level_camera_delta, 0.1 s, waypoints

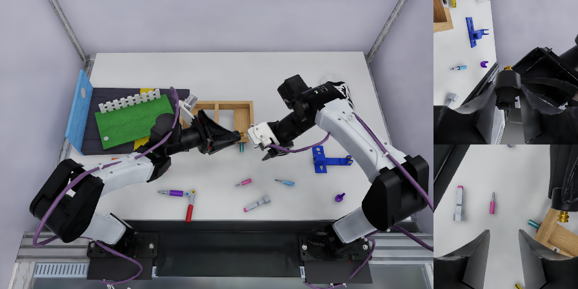R 108 768 400, -68 70 -22, -46 -18 87, 38. L 25 757 440, 89 16 42, 20 -98 -5, 29. Camera 955, -2 88 48, 100 2 0

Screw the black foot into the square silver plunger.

R509543475502506476499 L502499500478497489488
